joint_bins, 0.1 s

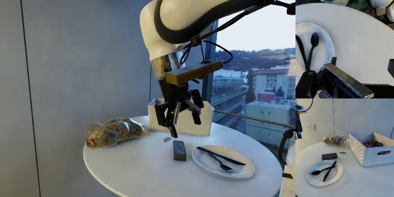R joints 2 -37 22 -139 3 87 33, 261 116 183, -23 -24 -94, 23 93 -29, 85. Camera 36 476 338, 73 -66 -15, -67 -75 3

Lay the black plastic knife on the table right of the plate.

118 119 127 119 129 132 150 208
